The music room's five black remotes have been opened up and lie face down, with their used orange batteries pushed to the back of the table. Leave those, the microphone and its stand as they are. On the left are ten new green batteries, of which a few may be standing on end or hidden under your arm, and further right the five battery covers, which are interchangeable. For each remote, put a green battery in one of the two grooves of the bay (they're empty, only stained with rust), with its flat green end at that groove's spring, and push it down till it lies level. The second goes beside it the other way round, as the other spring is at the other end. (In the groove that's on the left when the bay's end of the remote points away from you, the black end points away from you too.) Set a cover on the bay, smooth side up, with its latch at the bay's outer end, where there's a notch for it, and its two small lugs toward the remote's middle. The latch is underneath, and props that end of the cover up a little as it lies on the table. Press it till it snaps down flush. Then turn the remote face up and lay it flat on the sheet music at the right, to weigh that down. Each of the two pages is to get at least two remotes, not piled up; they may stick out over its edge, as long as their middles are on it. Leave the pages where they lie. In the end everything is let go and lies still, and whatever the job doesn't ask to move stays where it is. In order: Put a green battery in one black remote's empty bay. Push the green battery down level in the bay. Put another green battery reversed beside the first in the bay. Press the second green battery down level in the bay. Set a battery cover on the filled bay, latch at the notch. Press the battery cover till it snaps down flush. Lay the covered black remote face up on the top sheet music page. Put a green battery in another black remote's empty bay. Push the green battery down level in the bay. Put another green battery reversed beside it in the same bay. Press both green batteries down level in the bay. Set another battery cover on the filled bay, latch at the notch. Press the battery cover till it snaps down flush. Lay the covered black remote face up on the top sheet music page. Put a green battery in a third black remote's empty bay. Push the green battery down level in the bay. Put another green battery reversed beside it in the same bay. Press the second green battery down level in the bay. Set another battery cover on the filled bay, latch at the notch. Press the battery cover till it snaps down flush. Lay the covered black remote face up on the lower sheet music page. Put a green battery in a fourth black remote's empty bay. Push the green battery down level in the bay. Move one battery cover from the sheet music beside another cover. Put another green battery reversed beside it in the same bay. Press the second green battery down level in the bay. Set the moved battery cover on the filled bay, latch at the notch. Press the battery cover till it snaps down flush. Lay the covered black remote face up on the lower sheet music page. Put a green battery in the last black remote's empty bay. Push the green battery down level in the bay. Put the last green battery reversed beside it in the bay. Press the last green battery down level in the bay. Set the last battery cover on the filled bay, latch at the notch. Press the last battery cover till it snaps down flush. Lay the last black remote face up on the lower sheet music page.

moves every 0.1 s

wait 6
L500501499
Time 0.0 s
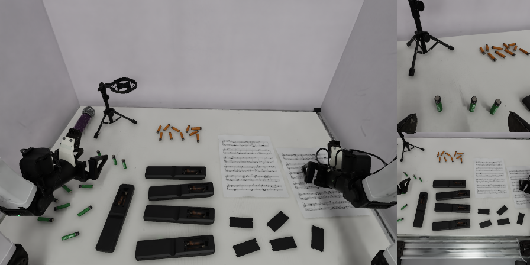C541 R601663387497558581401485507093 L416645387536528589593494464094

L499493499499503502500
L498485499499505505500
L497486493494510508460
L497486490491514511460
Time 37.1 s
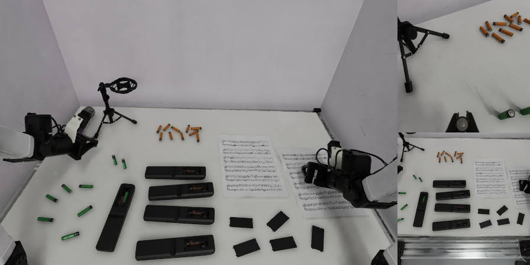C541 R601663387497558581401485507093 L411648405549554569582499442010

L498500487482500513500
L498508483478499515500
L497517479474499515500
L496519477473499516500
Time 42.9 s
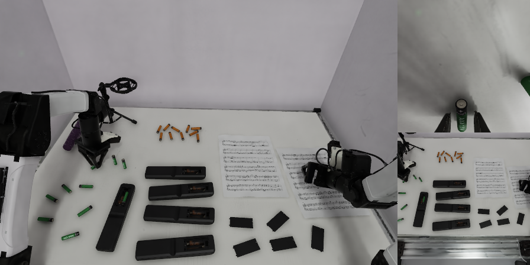C541 R601663387497558581401485507093 L410667394491598484584499447026

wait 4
L500496503
L500493505502500500500
L501476507504500500500
L501460509507500499500
L501452507506500499500
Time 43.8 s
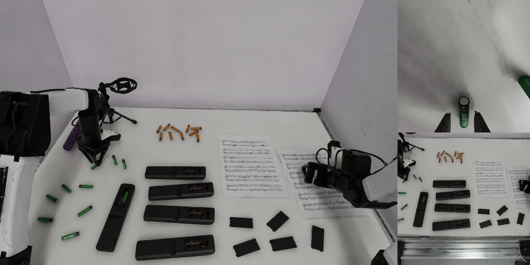C541 R601663387497558581401485507093 L410665396491599486584500446026

L501448503505500499500
L501446502506500499500
L501447502507500498500
L501459500511501495506
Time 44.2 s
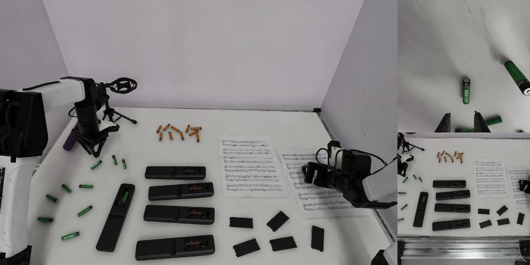C541 R601663387497558581401485507093 L410655397492599490584502446027

L501470500516501491506
L502478499521502488500
L502483504525502485500
L502483513530502484500
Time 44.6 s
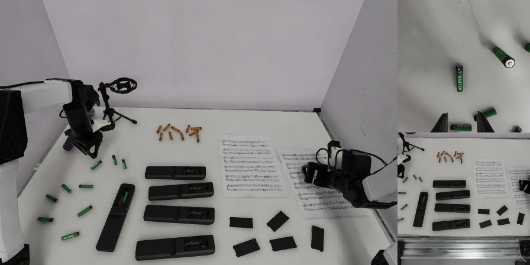C541 R601663387497558581401485507093 L410652392499600502585502447032

L503483519532502483500
L505482521534503483500
L506481523535504482500
L505491521532504483500
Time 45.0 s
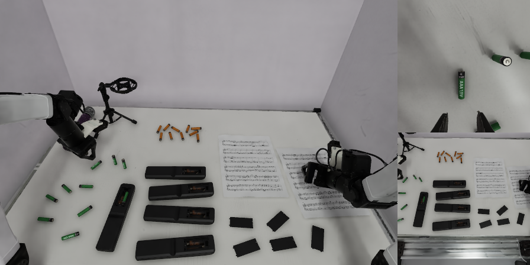C541 R601663387497558581401485507093 L409653392512596525585503448032

L505499520528504485500
L505504519524504488500
L506497518519504491500
L505492516517504493500
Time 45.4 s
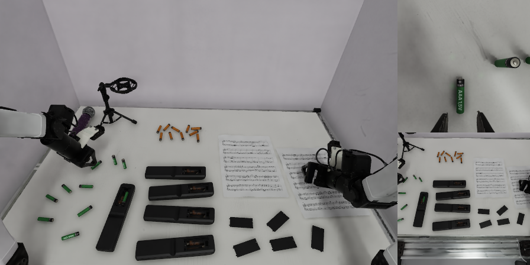C541 R601663387497558581401485507093 L409659392521591537585502448032

L504489514515503494500
L503493508512503494500
L502493505510502495500
L502491506510502495500
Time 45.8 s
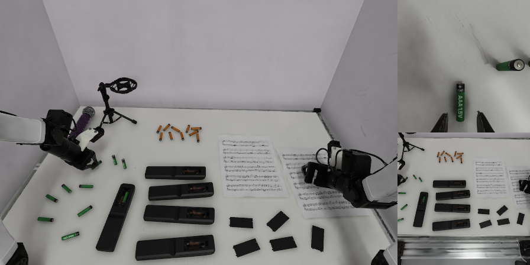C541 R601663387497558581401485507093 L409662392523588541585502448032

L502490506510502496500
L501490504508502496500
L501490503506502497500
L501488503506502497500
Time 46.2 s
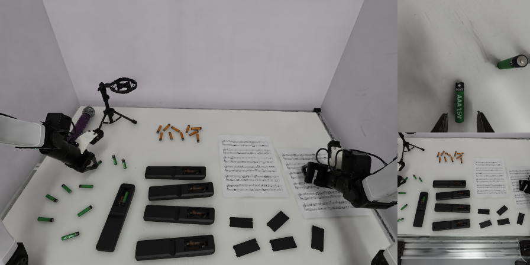C541 R601663387497558581401485507093 L409663392524588542585501448032

L501488503506502497500
L502488503506502497500
L502487504506502497500
L502486505506502498500
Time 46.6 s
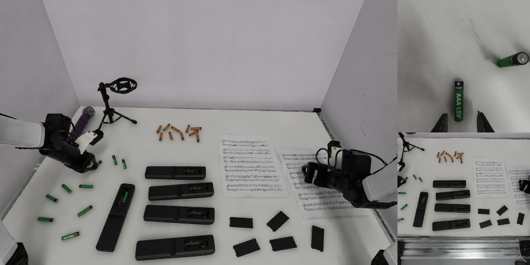C541 R601663387497558581401485507093 L409664391525588541585501448032

L502486505506502498500
L501487505506502498500
L501491504505501498500
L501497502
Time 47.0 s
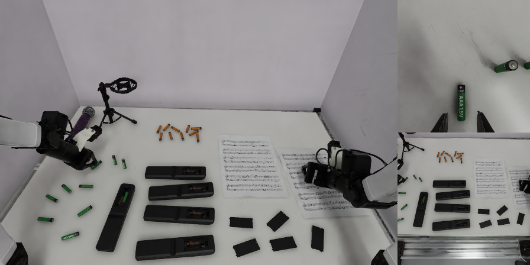C541 R601663387497558581401485507093 L409660392527585546585502447032

hold
hold
hold
hold
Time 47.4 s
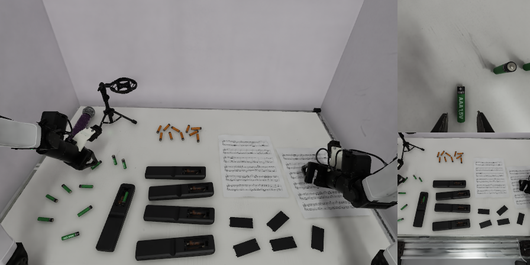C541 R601663387497558581401485507093 L410660393527584547585502447032

hold
L500502499
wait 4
L498503499499500502500
L496505499498500504500
L496511499497500504500
L496515499497500503500
L496517499496500503500
L497516500497500502500
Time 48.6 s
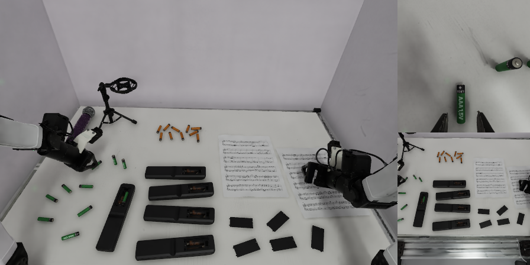C541 R601663387497558581401485507093 L409662392527585545584502446032

L497514501497500502500
L497514501498500502500
L497514501498499502500
L497511502
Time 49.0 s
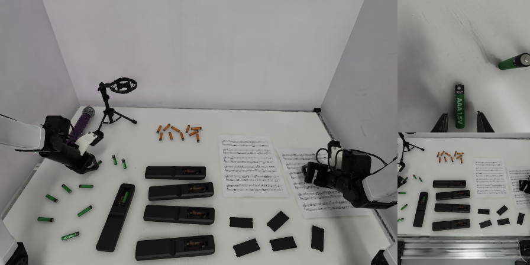C541 R601663387497558581401485507093 L409665392527586543584501446032

L497510501
L497510500498499502500
L497510500498499502500
L497509499498499502500
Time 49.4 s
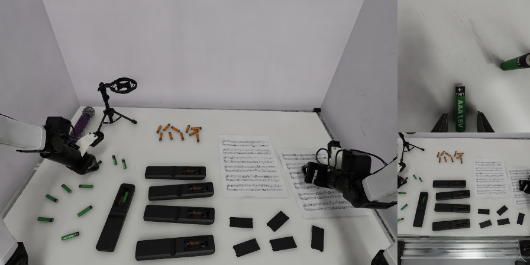C541 R601663387497558581401485507093 L409666392527586543584501446032

L497507500
L497506500
L497506500
L498505500
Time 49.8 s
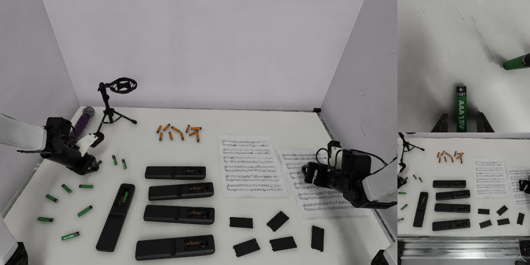C541 R601663387497558581401485507093 L409667392526587543584501446032

L498504500
L499502500
L499502500
L499502499
L498502500
L498502500
L499502499
hold
L500502499
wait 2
L499502499499500500469
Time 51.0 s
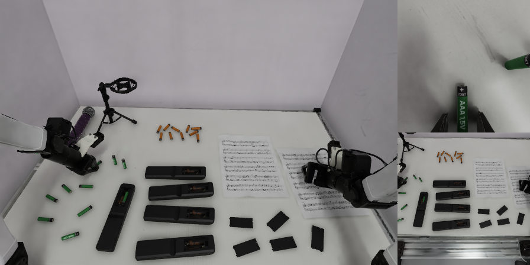C541 R601663387497558581401485507093 L409667393526587543584501446024

L499502499499500500469
L498502500499500501484
L499502499499500501492
L499502499499500501492
L499502499499500501492
L498488504502500501492
L498474510505500501492
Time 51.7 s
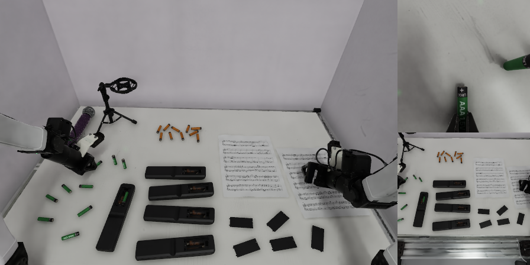C541 R601663387497558581401485507093 L409667393526587543584501446009

L498458508504500501492
L499442506504500501492
L502428505505500499492
L504419504506500498492
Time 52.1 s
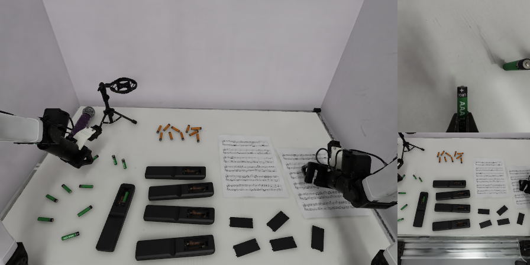C541 R601663387497558581401485507093 L407658394522588543585504448009

L510438491502496498492
L517460476497491497492
L524479463494486497492
L532486457493484496492
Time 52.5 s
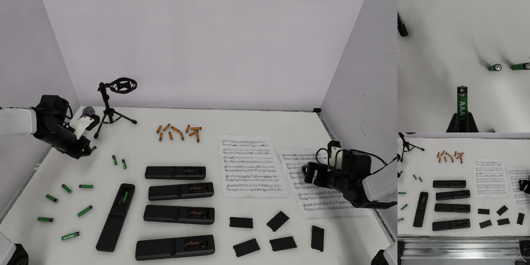C541 R601663387497558581401485507093 L411648389518589543589504454009

L531490456493482496492
L529489458493480496492
L527490459494479497492
L528491458494478497492
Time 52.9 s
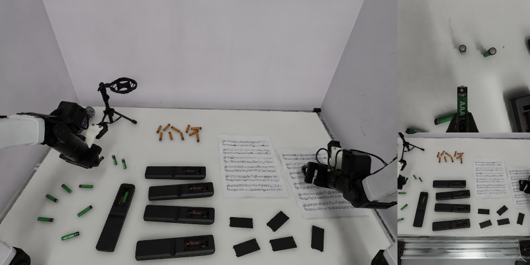C541 R601663387497558581401485507093 L421648378512592538594501467009

L518492468496483497492
L517491469496483496492
L518492467495482496492
L524492460494481496492
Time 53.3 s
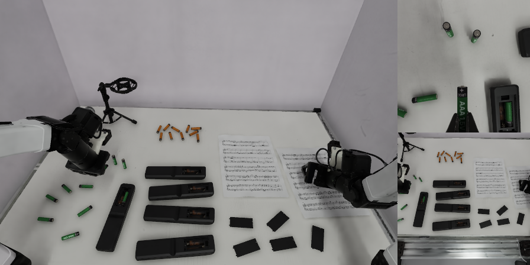C541 R601663387497558581401485507093 L428648369507594534598500480009

L531497458493485497492
L525501462493486498492
L519504468494487499492
L513504474495489499492
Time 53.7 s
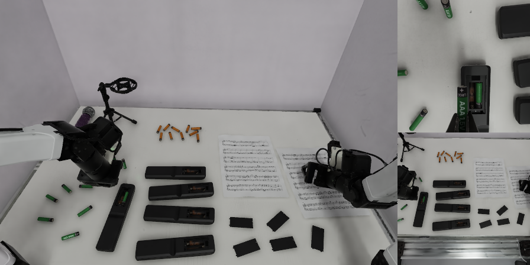C541 R601663387497558581401485507093 L438649360505595529599498489009

L509509481496494499492
L506511486497497499492
L504512489498500499492
L506509493500501499492
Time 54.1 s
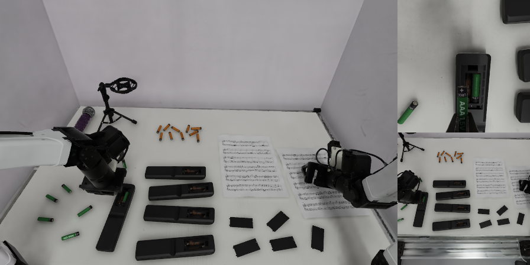C541 R601663387497558581401485507093 L439653356502597525600500491009

L507504496502502498492
L506503497502502497492
L504503497501501497492
L503504497501501498492
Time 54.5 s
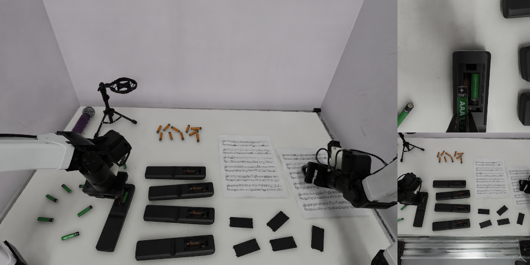C541 R601663387497558581401485507093 L439656355502597525600501490009

L504503498
L503501497
L503499497500502498492
L503497497
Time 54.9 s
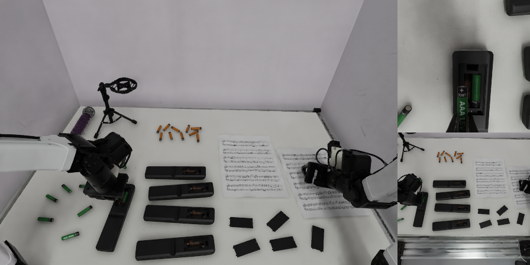C541 R601663387497558581401485507093 L439657355501597525599501490009

L503497497
L503496497
L503496497
L503496497
L503496497
L503496498
L503496499
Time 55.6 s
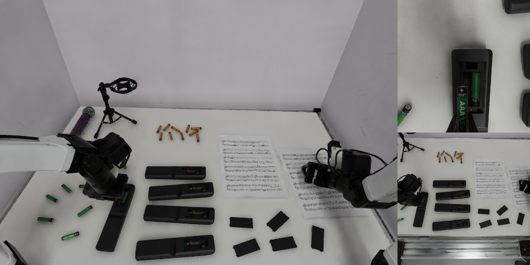C541 R601663387497558581401485507093 L439657355502597525599500489009

L502497499
hold
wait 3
L501502500
L503503500500501500492
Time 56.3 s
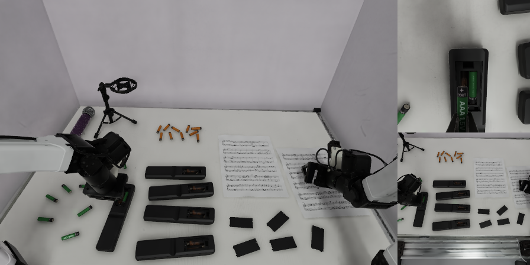C541 R601663387497558581401485507093 L440656354504597525599499488009

L503506502
L502509503
L501511504499500501492
L501513504
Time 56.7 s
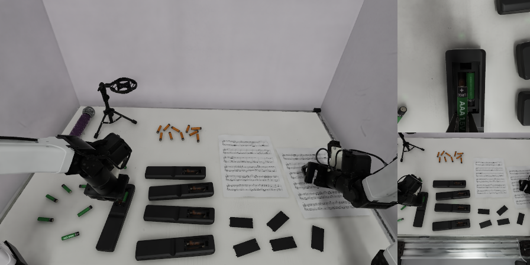C541 R601663387497558581401485507093 L441657355504597526599499487009

L500514504498500503492
L500514505498500503492
L500510505
L500509504
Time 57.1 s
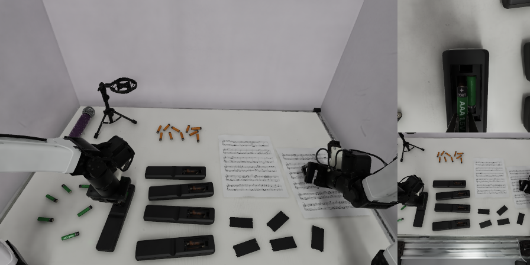C541 R601663387497558581401485507093 L441660355503597524599501487009

L500506504
L500505505
L500505503
L499505503
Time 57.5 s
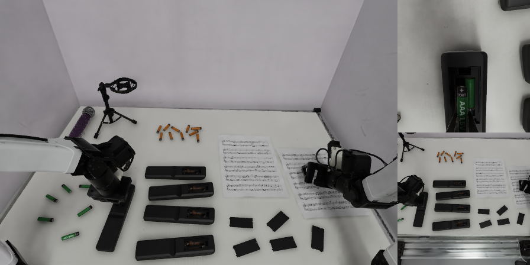C541 R601663387497558581401485507093 L441660355503597524599500487009

L499505502
L499505502
L499504502
L499502503
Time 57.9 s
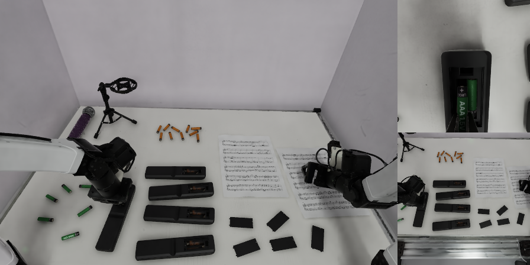C541 R601663387497558581401485507093 L441662355502597523599501487009

L500499503
L500499503
L501498502
L500498502
L500498502
L500498502
L501498502
L501498502
L501499502
L500498506503500501492
L500498510504500501492
L500498509504500501492
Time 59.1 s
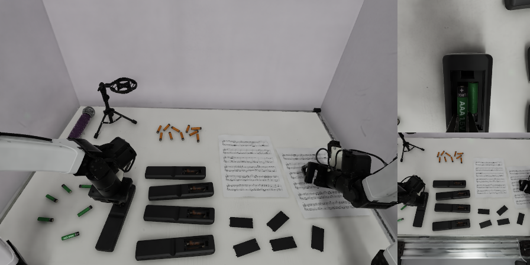C541 R601663387497558581401485507093 L441662356501597524599502487009

L501498507503500501492
L500498505
L500498504
L501498503501500500514
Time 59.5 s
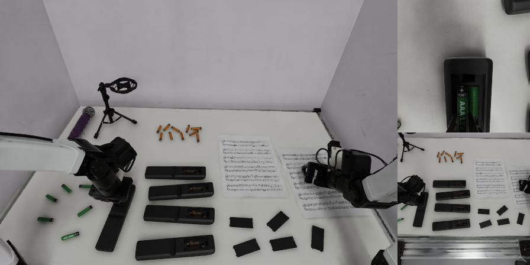C541 R601663387497558581401485507093 L441662357501597526599503487009

L501498503501500500510
L501499503501500500509
L501499502
hold
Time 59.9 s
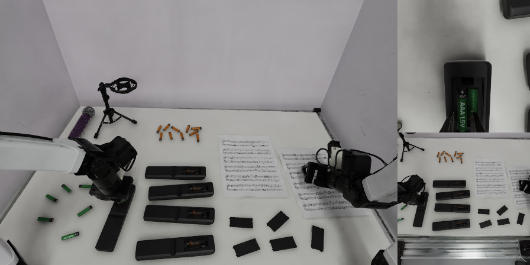C541 R601663387497558581401485507093 L441662358501596527599503487019

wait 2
L501493501502500498500
L502486503504500496500
L503481504505500495500
L504476505507500494500
L504479504506500495500
L503484503505500496500
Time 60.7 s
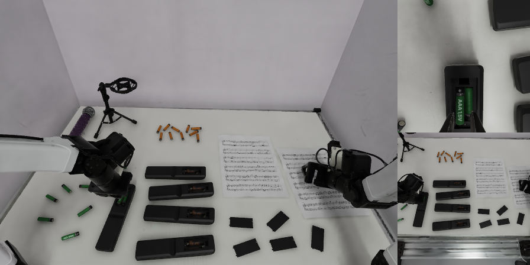C541 R601663387497558581401485507093 L442657359505595532599500486019

L502489502504510501500
L501492501503521506500
L501493500505540513482
L501493500506556519482
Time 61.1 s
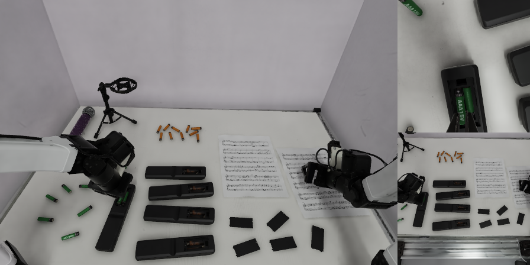C541 R601663387497558581401485507093 L442656359505595532594507466004

L500493500506567523492
L500493500507573526500
L501494500507576527500
L501493500507578527500
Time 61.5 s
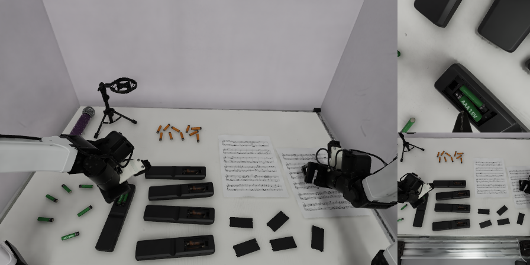C541 R601663387497558581401485507093 L442656359504594533549527417000

L501494500506568523500
L501494499505558520500
L501498497502539513500
L500502495499523508500
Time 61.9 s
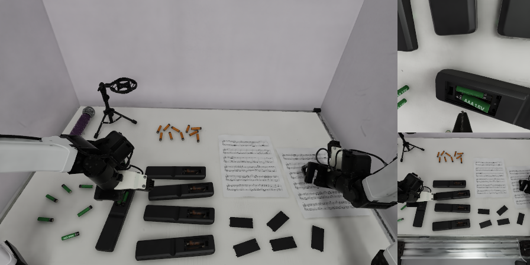C541 R601663387497558581401485507093 L442656359503594533496534406000

L500505494497512504500
L500505494497506502500
L499507492495503501500
L499508490494502501500
